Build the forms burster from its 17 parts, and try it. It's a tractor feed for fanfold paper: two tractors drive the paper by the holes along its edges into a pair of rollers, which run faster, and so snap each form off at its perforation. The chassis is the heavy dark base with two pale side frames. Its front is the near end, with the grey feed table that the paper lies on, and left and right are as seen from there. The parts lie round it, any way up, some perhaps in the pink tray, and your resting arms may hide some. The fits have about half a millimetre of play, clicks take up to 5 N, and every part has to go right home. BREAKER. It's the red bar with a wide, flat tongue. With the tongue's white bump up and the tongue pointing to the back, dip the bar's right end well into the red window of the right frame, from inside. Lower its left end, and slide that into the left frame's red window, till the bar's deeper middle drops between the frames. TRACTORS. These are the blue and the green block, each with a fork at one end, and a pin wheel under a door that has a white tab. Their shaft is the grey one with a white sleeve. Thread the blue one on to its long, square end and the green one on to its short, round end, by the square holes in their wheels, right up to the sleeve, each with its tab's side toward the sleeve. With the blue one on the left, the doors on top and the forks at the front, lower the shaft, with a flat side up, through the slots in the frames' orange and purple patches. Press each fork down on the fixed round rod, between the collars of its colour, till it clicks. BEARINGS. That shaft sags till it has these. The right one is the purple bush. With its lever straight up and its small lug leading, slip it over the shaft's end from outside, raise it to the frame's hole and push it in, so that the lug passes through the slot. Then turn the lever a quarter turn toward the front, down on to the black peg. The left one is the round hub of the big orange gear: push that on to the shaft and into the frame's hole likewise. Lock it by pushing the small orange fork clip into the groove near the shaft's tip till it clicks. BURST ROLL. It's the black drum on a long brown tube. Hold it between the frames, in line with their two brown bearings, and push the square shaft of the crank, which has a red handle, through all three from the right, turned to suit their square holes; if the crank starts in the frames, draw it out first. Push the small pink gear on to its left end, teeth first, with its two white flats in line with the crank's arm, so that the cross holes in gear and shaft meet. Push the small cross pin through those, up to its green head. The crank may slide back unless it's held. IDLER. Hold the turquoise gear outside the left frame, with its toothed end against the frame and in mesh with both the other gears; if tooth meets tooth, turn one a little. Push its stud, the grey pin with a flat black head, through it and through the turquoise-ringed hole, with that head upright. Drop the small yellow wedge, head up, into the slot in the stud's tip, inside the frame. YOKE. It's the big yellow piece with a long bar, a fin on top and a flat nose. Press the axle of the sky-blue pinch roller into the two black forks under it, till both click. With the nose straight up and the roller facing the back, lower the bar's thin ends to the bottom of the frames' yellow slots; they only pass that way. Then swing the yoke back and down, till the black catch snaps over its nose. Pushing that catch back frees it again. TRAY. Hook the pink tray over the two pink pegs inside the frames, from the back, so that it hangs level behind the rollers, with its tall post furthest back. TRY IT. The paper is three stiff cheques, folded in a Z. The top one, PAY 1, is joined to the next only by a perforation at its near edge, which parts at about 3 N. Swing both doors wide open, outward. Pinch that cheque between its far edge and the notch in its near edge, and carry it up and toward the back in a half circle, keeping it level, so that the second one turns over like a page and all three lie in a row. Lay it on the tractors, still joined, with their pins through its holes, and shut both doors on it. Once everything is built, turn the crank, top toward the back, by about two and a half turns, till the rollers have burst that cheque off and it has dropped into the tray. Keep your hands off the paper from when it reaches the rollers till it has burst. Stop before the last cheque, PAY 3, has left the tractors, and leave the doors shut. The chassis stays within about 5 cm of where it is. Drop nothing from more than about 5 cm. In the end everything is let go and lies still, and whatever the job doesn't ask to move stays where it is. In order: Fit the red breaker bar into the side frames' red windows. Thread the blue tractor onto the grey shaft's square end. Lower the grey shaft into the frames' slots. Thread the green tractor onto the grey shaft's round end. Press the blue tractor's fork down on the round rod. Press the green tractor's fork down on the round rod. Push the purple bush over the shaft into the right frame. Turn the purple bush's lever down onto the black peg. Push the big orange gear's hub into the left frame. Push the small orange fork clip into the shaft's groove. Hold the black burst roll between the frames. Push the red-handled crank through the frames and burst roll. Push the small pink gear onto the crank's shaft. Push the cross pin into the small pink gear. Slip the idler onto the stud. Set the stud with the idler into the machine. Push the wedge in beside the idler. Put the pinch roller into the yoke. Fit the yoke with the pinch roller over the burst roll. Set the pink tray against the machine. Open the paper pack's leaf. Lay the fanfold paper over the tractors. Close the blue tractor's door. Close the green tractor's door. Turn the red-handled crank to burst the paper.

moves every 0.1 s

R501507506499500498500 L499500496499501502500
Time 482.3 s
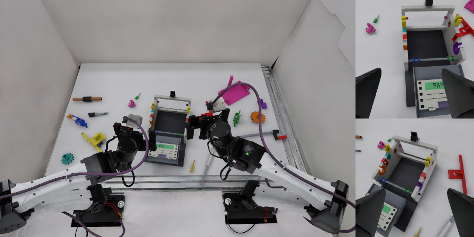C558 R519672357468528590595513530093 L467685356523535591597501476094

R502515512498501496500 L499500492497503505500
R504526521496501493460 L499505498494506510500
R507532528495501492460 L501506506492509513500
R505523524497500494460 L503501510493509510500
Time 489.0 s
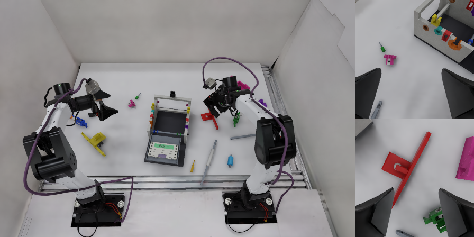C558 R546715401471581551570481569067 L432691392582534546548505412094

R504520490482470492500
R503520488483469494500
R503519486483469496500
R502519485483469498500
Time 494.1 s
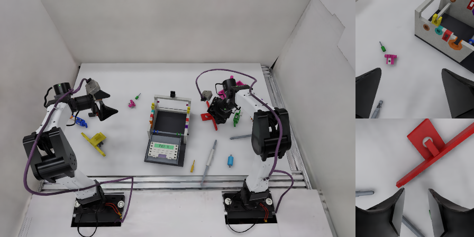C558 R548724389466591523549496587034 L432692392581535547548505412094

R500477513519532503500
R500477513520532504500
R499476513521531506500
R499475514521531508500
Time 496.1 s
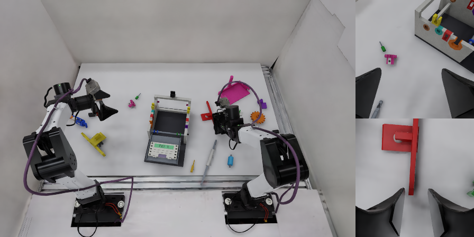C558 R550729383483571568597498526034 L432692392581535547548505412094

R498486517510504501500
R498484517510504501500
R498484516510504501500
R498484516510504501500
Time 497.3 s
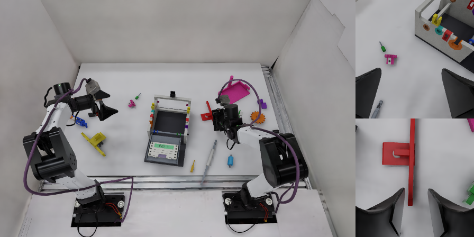C558 R549726387485565575597497522034 L432692392581535547548505412094

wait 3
R500490500
R500482500499498499500
R499482504496492495533
R498483509493486490533
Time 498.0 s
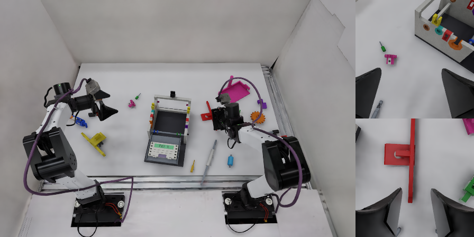C558 R549721388485565575597495524054 L432692392581535547548505412094

R498490512490481487524
R499501509486477485500
R501512503483475484500
R503515500482474485500
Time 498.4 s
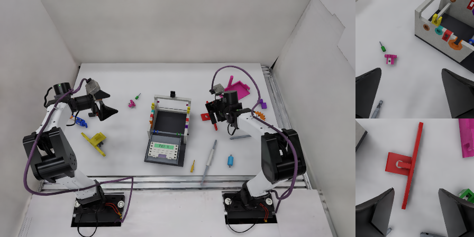C558 R548717394480572567590485542067 L432692392581535547548505412094

R503513500484473486500
R502511500484472488500
R502511500485472490500
R501510499484471491500
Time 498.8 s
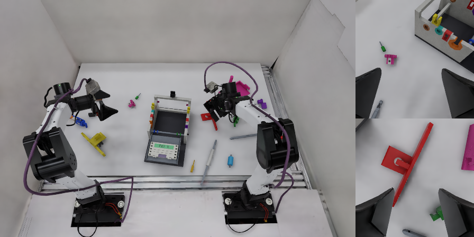C558 R547718397476580556577481560067 L432692392581535547548505412094

R501510498485470493500
R500510497485470494500
R500510495485469496500
R500510494485469498500
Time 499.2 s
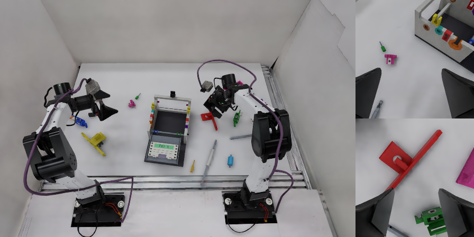C558 R547718400470586542558482579067 L432692392581535547548505412094

R499510493485469500500
R499510492485469502500
R497509490485468504500
R496508488485468506500
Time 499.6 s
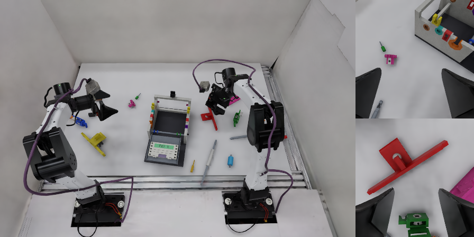C558 R547719404462590524531488594067 L432692392581535547548505412094

R495508486486469509500
R494507484486469511500
R493506483487470513500
R491505483487471515500
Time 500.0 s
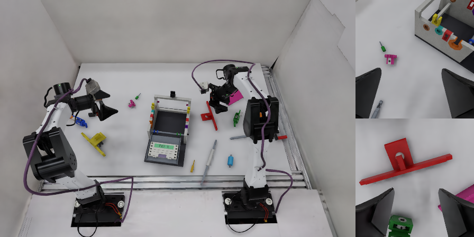C558 R546720406455589509508493599067 L432692392581535547548505412094

R490507480488477514500
R489507479489482513500
R489508477489487511500
R489506481490490511500
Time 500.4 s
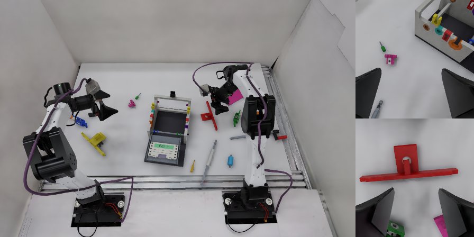C558 R543722404447585496487497599067 L432692392581535547548505412094

R489507485491492510500
R489507485491493509500
R491505486492495508500
R493503486492497507500
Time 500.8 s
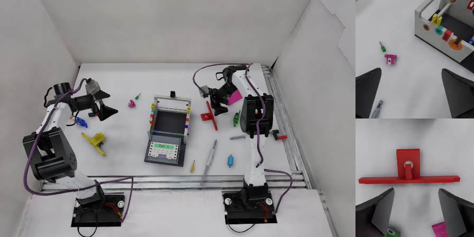C558 R542724404445583492482497598067 L432692392581535547548505412094

R494501487492498506500
R494501487491499506500
R494501487491499506500
R495502487491499506500
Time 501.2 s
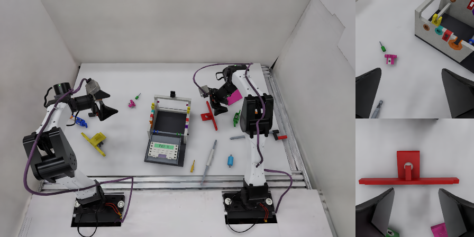C558 R541724404443582491480497598067 L432692392581535547548505412094

R496503487492500505500
R498501488493500503500
R500499492496501501500
R502499495
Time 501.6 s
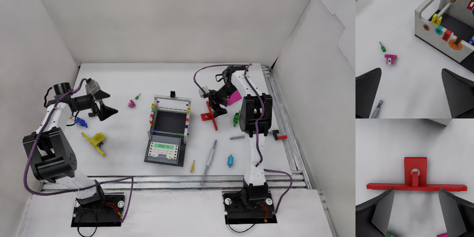C558 R540724401440579486480502598067 L432692392581535547548505412094

R502500499
R502500500
hold
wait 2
R503499498500507495500
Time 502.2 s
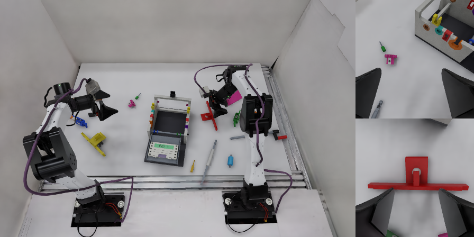C558 R540724400440579486481503598067 L432692392581535547548505412094

R505498497501513490500
R507495495502520487467
R507486500507523484467
R506480506511525484477
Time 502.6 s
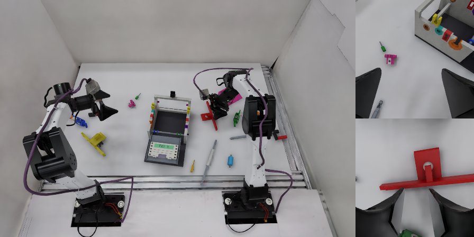C558 R543726396446584491498510600035 L432692392581535547548505412094

R504481508513526485500
R504486507512528487500
R505489507512529488500
R506488508513530491500
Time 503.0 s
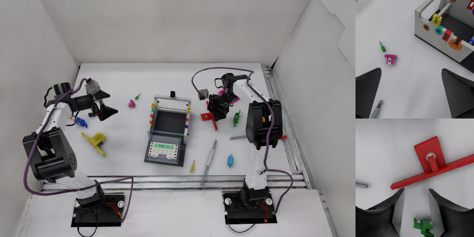C558 R545724392456590506523505597034 L432692392581535547548505412094

R505487509515531492500
R504485509516531495500
R502484510517531496500
R502484511518531498500
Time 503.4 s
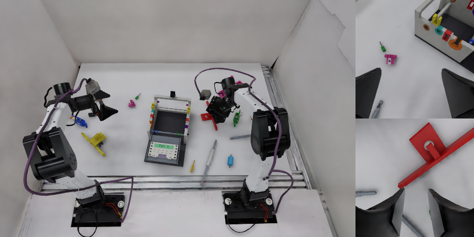C558 R546722389465591522548497588034 L432692392581535547548505412094

R501484510518531500500
R501484510518531502500
R501483511519531503500
R501483512520531505500
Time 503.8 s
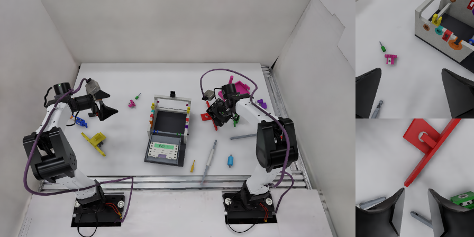C558 R547722386472589536567491574034 L432692392581535547548505412094

R501483511520531506500
R501483512521530508500
R500482512521530510500
R500482512522529511500
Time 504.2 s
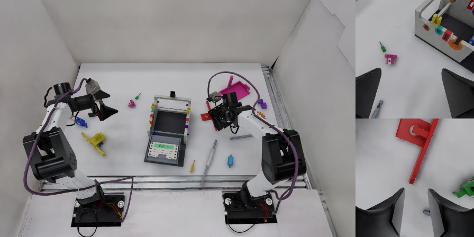C558 R548721381479583551586490551034 L432692392581535547548505412094

R500482512522529513500
R500483512523528514500
R500485513523528515500
R499490519520521512500
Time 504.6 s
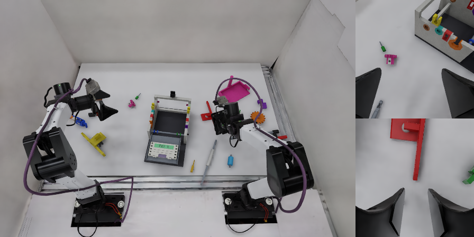C558 R549723378484576563596495529034 L432692392581535547548505412094

R498492525518515508500
R497492529515510505500
R498495527513507502500
R499498522511506501500
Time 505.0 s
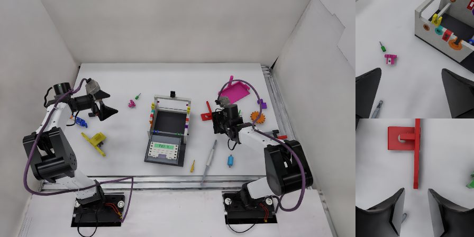C558 R548724381486571569598499522034 L432692392581535547548505412094

R499498520510505500500
R499498518510505500500
R499498518510504500500
R499497517509504500500
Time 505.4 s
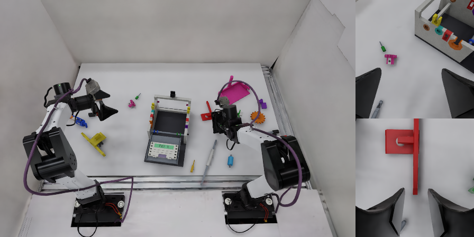C558 R548727383486571570598499521034 L432692392581535547548505412094

R500495515509504500500
R500492514509504500500
R500490513509504500500
R500491513509504500500
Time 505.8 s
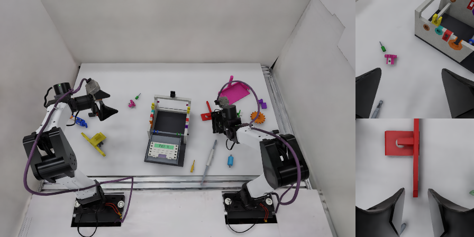C558 R548727384486570570598499520034 L432692392581535547548505412094

R501491512508503500500
R500491511508503500500
R500492510506502500500
R499494507505501500500
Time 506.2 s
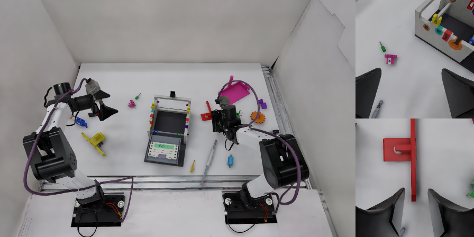C558 R548726386488566574598497518034 L432692392581535547548505412094

R499496505503501500500
R499498502
hold
hold
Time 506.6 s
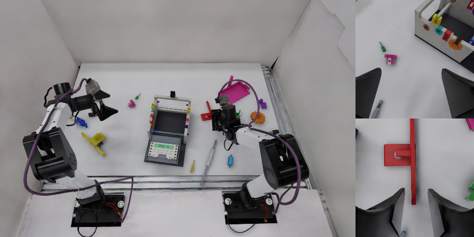C558 R548725387489564576599497517034 L432692392581535547548505412094

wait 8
R500493499
R500484500499498499500
R500482504496493495533
R498477510495487492533
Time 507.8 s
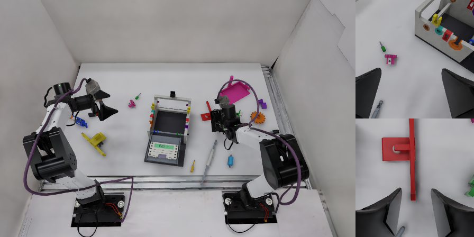C558 R548725386490568573598495519055 L432692392581535547548505412094

R497477515495482489523
R498486512492478487500
R502499506489477485500
R504503504487476486500
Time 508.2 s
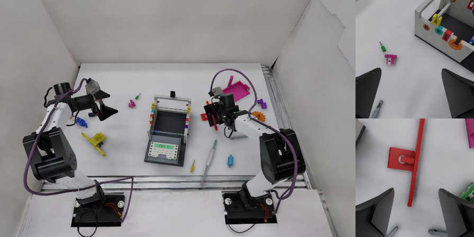C558 R547720391485574566592487536067 L432692392581535547548505412094

R504500505488474487500
R503498506489473489500
R502497505490472490500
R502498504490472491500
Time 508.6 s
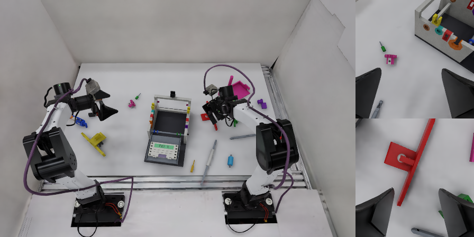C558 R547721394481581555582482554067 L432692392581535547548505412094

R502498503489471493500
R502498503489471494500
R502498502490471496500
R501499500490470497500
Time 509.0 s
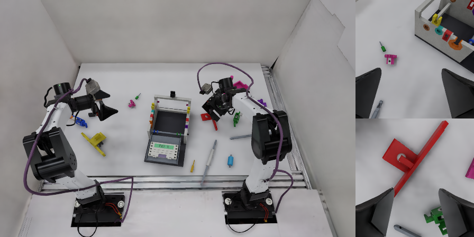C558 R547721398475588541563483576067 L432692392581535547548505412094

R500499499490470499500
R499498499490470500500
R499497498490470503500
R498496497490470504500
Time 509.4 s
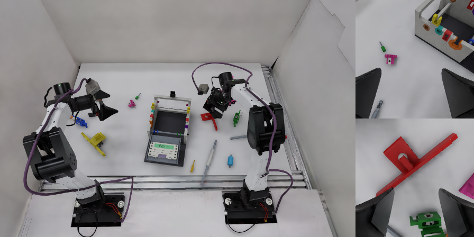C558 R546722400469591528544487589067 L432692392581535547548505412094

R498496495491470506500
R497496494491470508500
R496496492491470510500
R495495492491470512500
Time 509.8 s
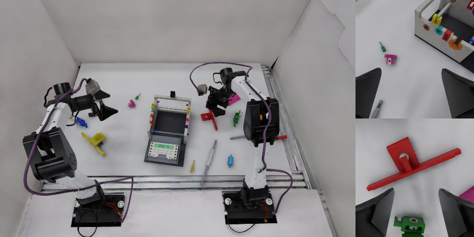C558 R546723403460591511516495599067 L432692392581535547548505412094

R494495490492471514500
R492494488492472516500
R491496486493477515500
R490496485494483513500
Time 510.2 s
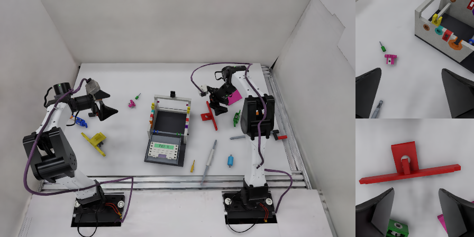C558 R544724404451587497493499600067 L432692392581535547548505412094

R490497484495487512500
R489496487496490511500
R489497490496491511500
R491497492496494510500
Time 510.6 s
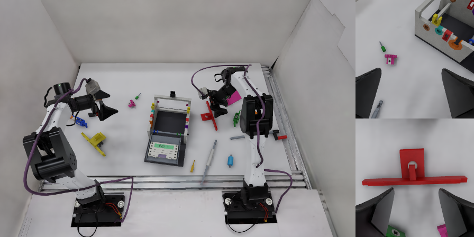C558 R542726402447585491483500599067 L432692392581535547548505412094

R492495492496496508500
R494492492497497507500
R495490493497498506500
R495490493497499506500
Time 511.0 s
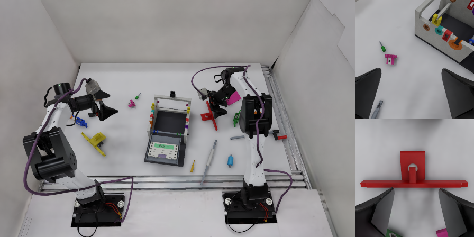C558 R541727402446584490481500598067 L432692392581535547548505412094

R495490493497499506500
R496492493497499505500
R499494495497500504500
R501497497
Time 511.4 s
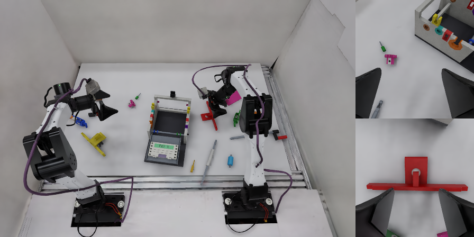C558 R540724400442581487480501598067 L432692392581535547548505412094

R502499499
R502502499
R501503500
R500503500
R500502500
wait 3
R502500499501507494500
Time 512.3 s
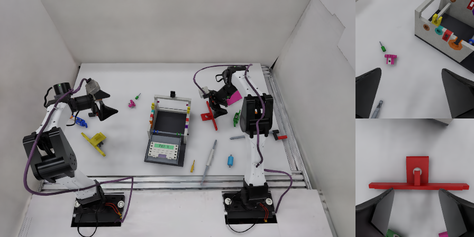C558 R540724400441580487481502598067 L432692392581535547548505412094

R504499497502514490500
R506496495503520487467
R508485500507524485467
R506477505511526486476
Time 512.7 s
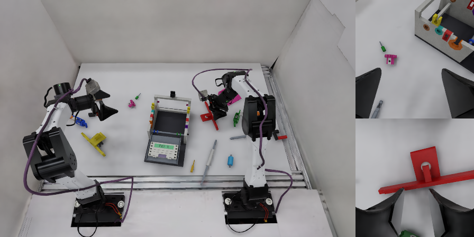C558 R543727396448585492498507600035 L432692392581535547548505412094

R505479506512528486500
R506483505511529488500
R507485506512530489500
R506485506513531492500
